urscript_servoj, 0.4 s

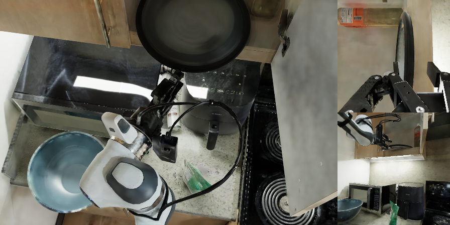R joints -22 -27 23 -122 -96 152 18, 614 -3 657, 87 -49 1, 0 -1 -100, 48. Camera 162 -20 1532, 38 3 -92, 9 -100 0
servoj([-0.3910, -0.4628, 0.4092, -2.1336, -1.6777, 2.6525, 0.3215])
rq_move(115)

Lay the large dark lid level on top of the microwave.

servoj([-0.4100, -0.3561, 0.4086, -2.0399, -1.7214, 2.6630, 0.3333])
